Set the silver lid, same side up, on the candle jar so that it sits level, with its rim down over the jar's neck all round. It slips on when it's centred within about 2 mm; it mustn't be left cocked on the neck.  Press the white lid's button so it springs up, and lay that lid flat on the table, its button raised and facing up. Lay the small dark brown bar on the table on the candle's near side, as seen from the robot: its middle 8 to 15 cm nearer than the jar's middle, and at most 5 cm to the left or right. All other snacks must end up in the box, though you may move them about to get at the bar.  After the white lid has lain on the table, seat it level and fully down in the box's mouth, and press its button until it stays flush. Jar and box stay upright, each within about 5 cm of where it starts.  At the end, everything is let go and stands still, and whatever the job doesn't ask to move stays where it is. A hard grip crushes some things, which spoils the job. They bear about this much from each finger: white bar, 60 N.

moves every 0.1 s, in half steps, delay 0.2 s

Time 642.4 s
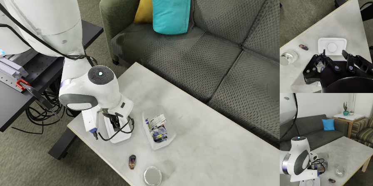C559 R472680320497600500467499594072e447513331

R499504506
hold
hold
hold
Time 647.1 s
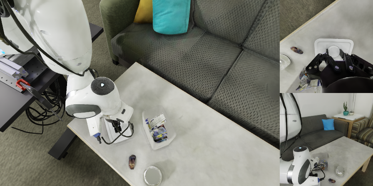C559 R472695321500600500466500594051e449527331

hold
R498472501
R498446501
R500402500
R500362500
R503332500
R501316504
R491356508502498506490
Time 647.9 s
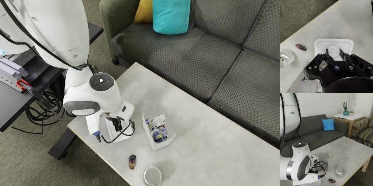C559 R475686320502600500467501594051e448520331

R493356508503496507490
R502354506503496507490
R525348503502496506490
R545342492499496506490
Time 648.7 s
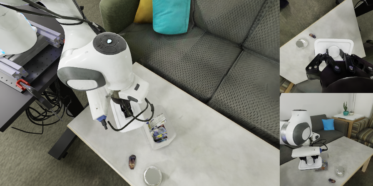C559 R488648319502600501468500595051e432488329

R556466483
R566476477
R584480473
R571486476
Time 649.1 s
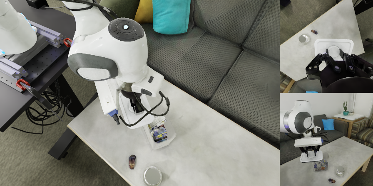C559 R496641319501600501467499594051e430484330

R576498477
R582506477
R594508476
R580506478
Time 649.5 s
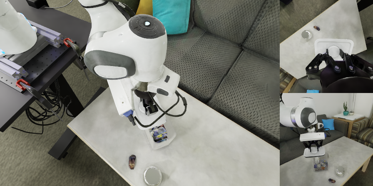C559 R507638316501600501467500594051e432487330

R569520480
R556530480
R546536481
R540536480
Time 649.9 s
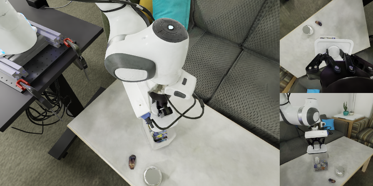C559 R517640315501600501467500594051e436493329

R529526479
R519522479
R511518478
R506516479
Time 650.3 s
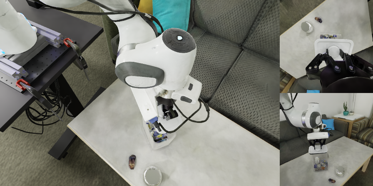C559 R522645315501600502467499594051e439499328

R506516479
R506516479
R508516481
R506514482
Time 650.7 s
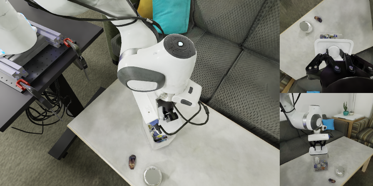C559 R522648315501600502467498594051e440502328

R508508481
R506502479
R506498479
R506496479
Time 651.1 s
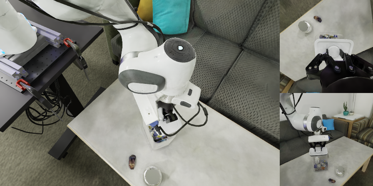C559 R522651315500600503467498594051e441503327

R506496479
R505496481
R505498483
R501500489
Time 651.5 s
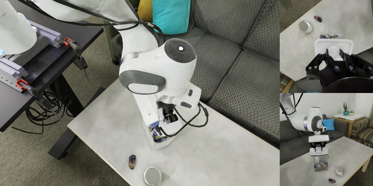C559 R523651315500600502467498594051e441504327

R499500493
hold
hold
hold
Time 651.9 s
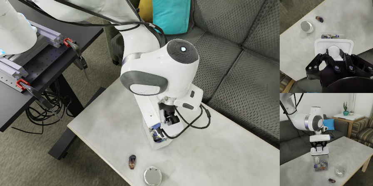C559 R523650313500600501467499594051e441504327

hold
hold
R490508498
R479518494500498500490
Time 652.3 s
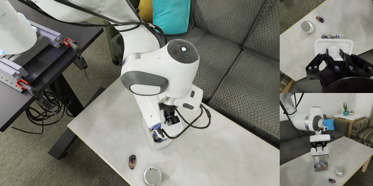C559 R523651313499600501466499594051e442504327

R475524492
R477528493
R486526499
R494524502
R503522503502500493490
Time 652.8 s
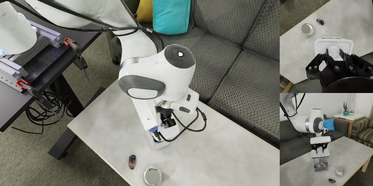C559 R520654311497600500466499594051e442506327

R507522502502500493490
R508522501502500493490
R508524501501500494490
R510524500501500494490
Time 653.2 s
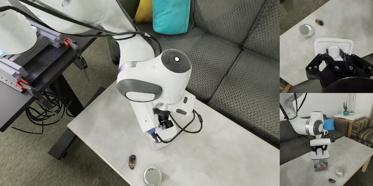C559 R518657311497600500465499594051e442507326

R510524500499500493490
R511520501499500493490
R511518501499500493490
R510518502
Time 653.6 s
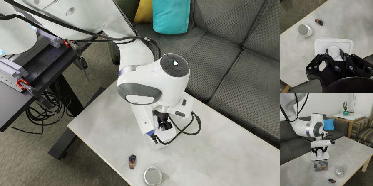C559 R518660311497600501465498594051e443510326

R508516501
R506514501
R504510499
R504508499
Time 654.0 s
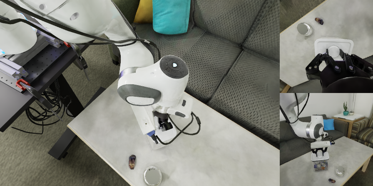C559 R519662311498600500465499594051e443512326

R506508501
R506508501
R506508501
R504506502
R501506502
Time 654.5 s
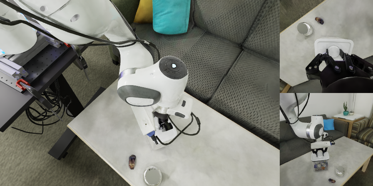C559 R519663311498600500465499594051e443512326

R501506502
R500506503
R500506503502500499516
R500506503502500499516
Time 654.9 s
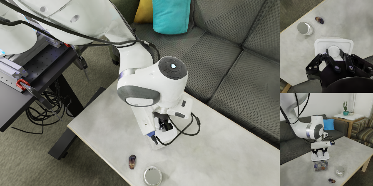C559 R519663311499600500465500594051e443512326

R500504503502500499516
R500502503500500500510
hold
R502494499
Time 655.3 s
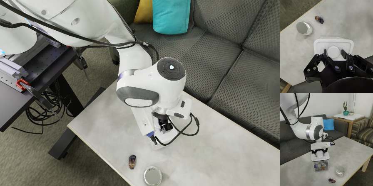C559 R519664311500600500465500594067e443513326

R502494499
R500494500
R498496501
R497496503
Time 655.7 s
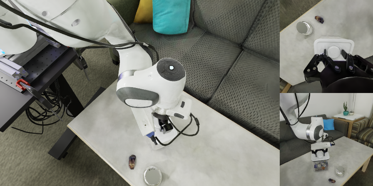C559 R520664311500600500465500594067e443513326

R497496503
R498476501
R499456498
R497446500501502502492
R493440501503502503492
R484452505503504503479
R478464508504504505485
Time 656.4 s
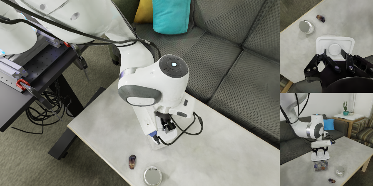C559 R522660310501600499465501594062e443511326

R473478511504502505467
R474488513504502505477
R477494513505502503460
R479496512505502503467
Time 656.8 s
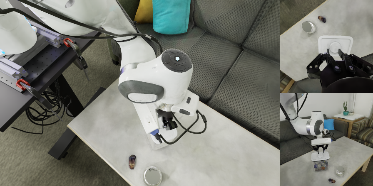C559 R522656310501600498465502594040e442508327

R484506508505502503476
R487516506504504505486
R488524507505502503500
R489530506
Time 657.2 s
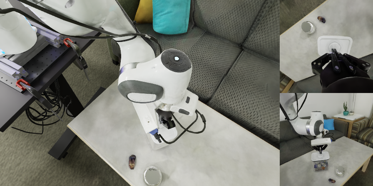C559 R522657310501600499465502594006e442508327

R493534503
R497536500
R497536497
R500538497
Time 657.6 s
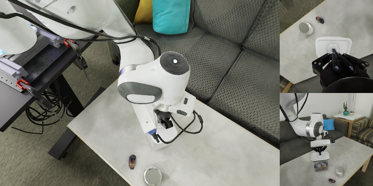C559 R520660311500600500465500594001e443510326

R497544497
R496548498
R496552498
R494554499
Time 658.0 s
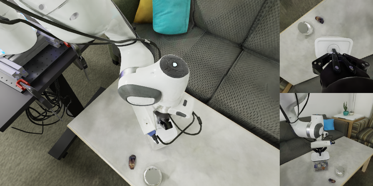C559 R520662311499600500466499594001e443512326

R493556501
R493560501
R493560501
R493560501
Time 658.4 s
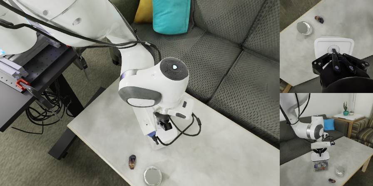C559 R520663311499600500466499594001e444514326

R493536501
R493512501
R493482501
R493456501
R493424501500500500527
R490396503500500500527
R481378508503500503540
R473370511504502505540
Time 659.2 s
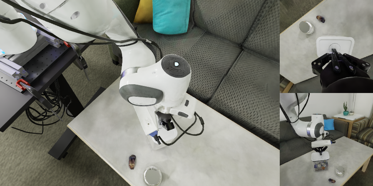C559 R522659310501600499466501594010e443510326

R467378514504502505540
R466388515507502505540
R464424516507502505540
R465454518507500505537
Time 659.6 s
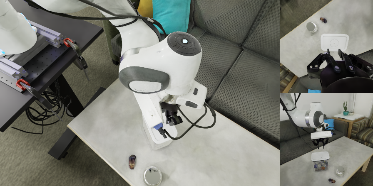C559 R524642309502600498466503594047e439500327

R468480518507500505527
R471492518507500505519
R475494517508500504509
R477492513507500502500
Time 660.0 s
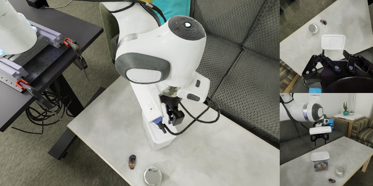C559 R523636309501600497466503594083e436493328

R482490510
R487490506
R493492503
R498496501
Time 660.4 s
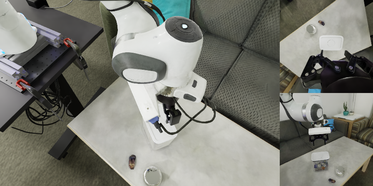C559 R521636311500600500467500594088e435493328

R501498502
hold
hold
R502502499
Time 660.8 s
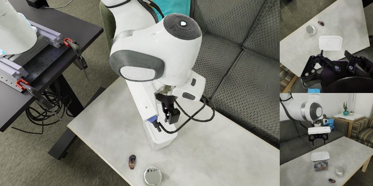C559 R519635311500600501466499594088e434491328

R503502497
R503502497
R503502497
R503502497
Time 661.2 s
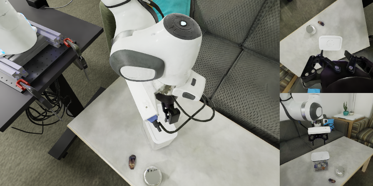C559 R519635311500600501466499594088e434491328

R503502497
R503502497
R503502497
R503502497
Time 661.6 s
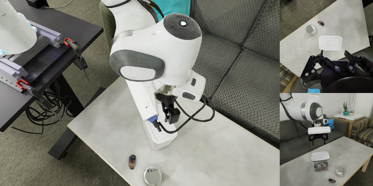C559 R519635311500600501466499594088e434491328

R503502497
R503502497
R503502497
R503502497
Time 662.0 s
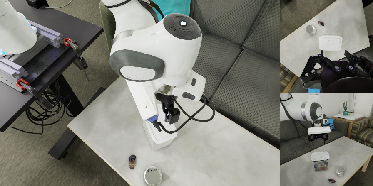C559 R519635311500600501466499594088e434491328

R502502499
done
